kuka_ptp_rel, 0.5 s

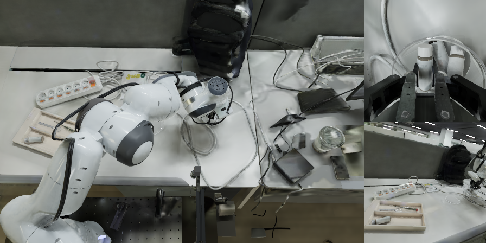R joints -36 54 -8 -86 29 151 42, 567 -510 44, 26 -8 -96, -92 27 -28, 22. Camera -40 -352 1150, 44 -1 -90, 0 -100 1

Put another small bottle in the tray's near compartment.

PTP_REL {A1 -0.01, A2 -1.40, A3 -0.03, A4 -1.40, A5 -0.15, A6 -0.03, A7 -0.08}
GRIP(12.2)
